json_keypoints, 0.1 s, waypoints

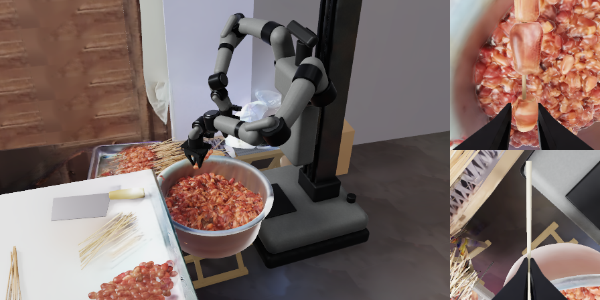R 228 -171 458, -1 0 -100, -66 75 1, 2. L 403 -16 455, -1 0 -100, -67 75 1, 24. Camera 825 1505 1601, -28 -78 -56, -94 33 0
{"right": {"points": [228.5, -171.9, 578.2, 234.7, -179.5, 458.1, 220.5, -163.3, 458.3]}, "left": {"points": [403.5, -16.2, 575.3, 388.0, 0.3, 455.4, 417.3, -32.4, 455.1]}}

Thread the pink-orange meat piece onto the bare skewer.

{"right": {"points": [227.6, -172.2, 578.1, 233.9, -179.0, 458.0, 220.7, -164.0, 458.1]}, "left": {"points": [393.3, -26.0, 575.2, 378.2, -10.4, 455.3, 405.4, -41.7, 455.0]}}
